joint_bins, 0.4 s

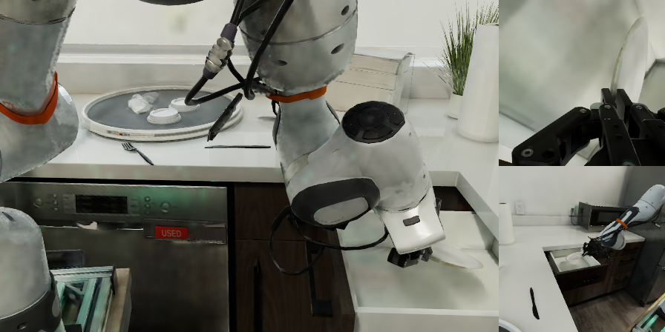R joints -36 35 43 -137 1 194 46, 134 -605 216, 36 -47 -81, 51 -63 59, 7. Camera -494 -238 667, 91 -11 -40, -12 -99 0

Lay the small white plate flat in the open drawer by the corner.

147 151 112 151 129 130 122 1
